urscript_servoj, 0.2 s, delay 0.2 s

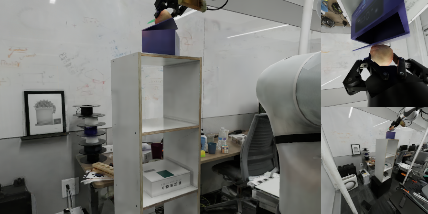R joints 69 -21 -72 -98 -7 148 -15, 702 -137 471, 83 10 -55, -11 99 2, 73. Camera -154 366 184, 86 -49 -10, -50 -87 0
servoj([1.2042, -0.3594, -1.2498, -1.7093, -0.1232, 2.5828, -0.2564])
rq_move(44)

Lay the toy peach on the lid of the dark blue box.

servoj([1.2565, -0.3045, -1.3308, -1.7050, -0.1018, 2.5414, -0.2654])
rq_move(158)
